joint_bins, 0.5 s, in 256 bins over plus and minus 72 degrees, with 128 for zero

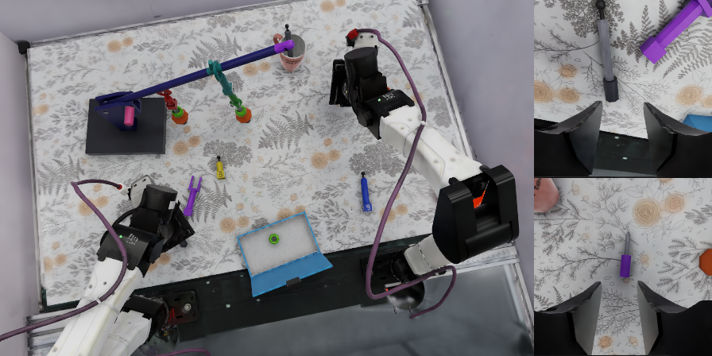R joints 11 103 69 -14 10 17, 450 -238 83, 68 -6 -73, -14 -99 -5, 37. L joints -27 68 43 -52 -7 -47, 176 214 63, 25 3 -97, 35 -93 7, 44. Camera 116 9 883, 18 -3 -98, -18 -98 0

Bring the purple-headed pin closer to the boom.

128 132 131 128 128 127 106 128 128 127 128 128 127 123
